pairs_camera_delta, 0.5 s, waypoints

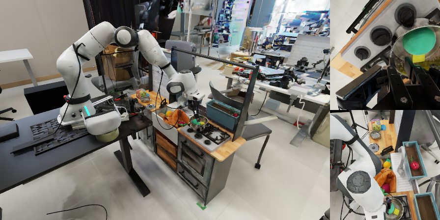R 224 63 1145, 30 85 44, 10 -48 87, 23. Camera 890, 0 -85 -52

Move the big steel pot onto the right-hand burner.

position x=-2 y=+2 z=-12 rotation rx=+1.0 ry=+7.8 rz=-3.4 grip=+1
